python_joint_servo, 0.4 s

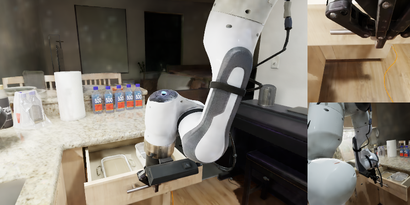R joints 12 19 6 -141 -51 169 76, 470 191 -64, 25 -5 -97, -12 -99 2, 0. Camera 1 427 358, 87 -43 -24, -45 -89 -1
arm.servo_j([0.210, 0.334, 0.113, -2.455, -0.896, 2.944, 1.323])
arm.gripper.move(0.000)

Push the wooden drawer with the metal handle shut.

arm.servo_j([0.212, 0.343, 0.109, -2.449, -0.914, 2.969, 1.302])
